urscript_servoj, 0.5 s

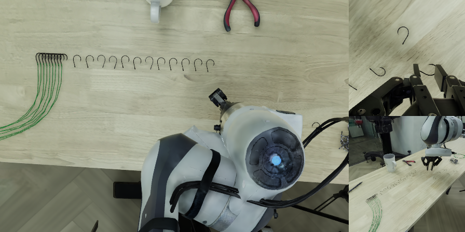R joints 2 36 -12 -122 19 159 22, 551 -119 55, 2 0 -100, 74 68 2, 28. Camera 645 -10 751, -15 2 -99, 1 -100 -2
servoj([0.0276, 0.6369, -0.2114, -2.1274, 0.3328, 2.7679, 0.3820])
rq_move(175)

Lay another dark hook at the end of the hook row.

servoj([0.1030, 0.8435, -0.2850, -1.7759, 0.3768, 2.5691, 0.7394])
rq_move(254)
